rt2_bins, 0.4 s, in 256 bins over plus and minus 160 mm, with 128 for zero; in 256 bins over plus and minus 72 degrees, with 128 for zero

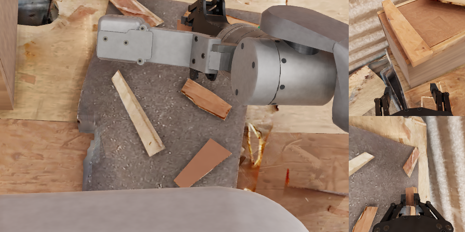R 579 -43 32, 68 28 -68, 72 -10 68, 15. L 470 433 185, 75 -32 -58, -38 -92 1, 72. Camera -11 -6 842, 51 -2 -86, -3 -100 0

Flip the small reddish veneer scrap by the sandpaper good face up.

0 128 128 128 75 125 191 216 128 128 128 128 128 128 0
